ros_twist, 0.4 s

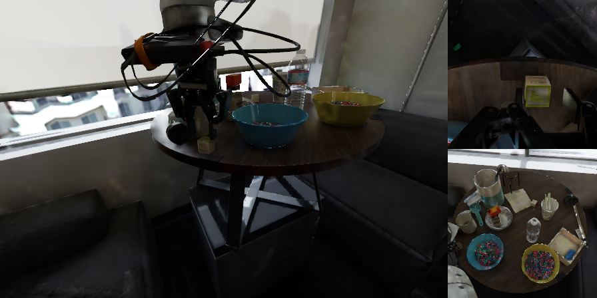R 535 336 48, 0 0 -100, 87 50 0, 46. Camera 203 501 202, 73 -49 -47, -58 -82 -6

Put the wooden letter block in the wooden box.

twist: {linear: {x: 0.000, y: 0.000, z: -0.017}, angular: {x: 0.00, y: 0.00, z: 0.00}}
gripper: {position: 0.046}
